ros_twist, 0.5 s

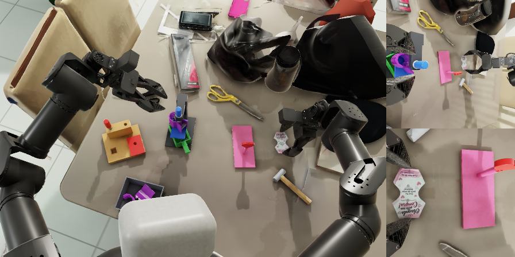R 529 -364 23, -1 31 -95, 100 5 0, 84. L 539 69 255, -5 -76 -64, -100 7 0, 36. Camera 32 -48 1164, 42 2 -91, 7 -100 1

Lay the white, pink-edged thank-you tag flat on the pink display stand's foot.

right_twist: {linear: {x: 0.038, y: 0.262, z: 0.006}, angular: {x: -0.02, y: 0.00, z: 0.71}}
right_gripper: {position: 0.074}
left_twist: {linear: {x: 0.000, y: 0.000, z: 0.000}, angular: {x: 0.00, y: 0.00, z: 0.00}}
left_gripper: {position: 0.036}
